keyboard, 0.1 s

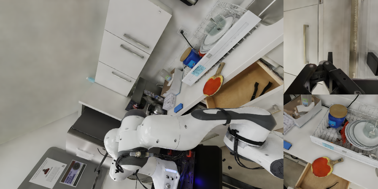R -32 664 516, 14 51 85, 23 -85 47, 62. Camera 542, -29 15 94, 46 89 0

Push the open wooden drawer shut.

> d7 w14 i1 l1 x1
